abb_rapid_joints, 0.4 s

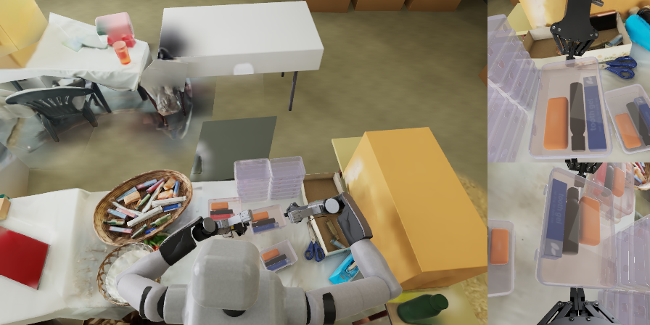R joints 33 62 -42 -89 11 -18 66, 423 -194 188, 13 68 -72, 87 28 41, 0. L joints -22 38 49 -120 -11 51 -28, 375 -23 186, 37 -61 -70, -93 -31 -22, 0. Camera -128 -35 1419, 56 3 -83, 3 -100 -1
T_ROB_R: MoveAbsJ [33.1,61.6,-41.7,-89.3,10.7,-17.6,65.9], vmax, fine, tool0;
T_ROB_R: g_MoveTo 0.0;
T_ROB_L: MoveAbsJ [-22.4,38.1,49.2,-120.1,-10.9,50.7,-27.7], vmax, fine, tool0;
T_ROB_L: g_MoveTo 0.0;

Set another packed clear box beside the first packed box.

T_ROB_R: MoveAbsJ [33.2,50.9,-49.3,-70.7,2.7,-34.1,61.6], vmax, fine, tool0;
T_ROB_L: MoveAbsJ [-12.4,32.3,53.9,-109.1,-6.0,39.2,-16.4], vmax, fine, tool0;
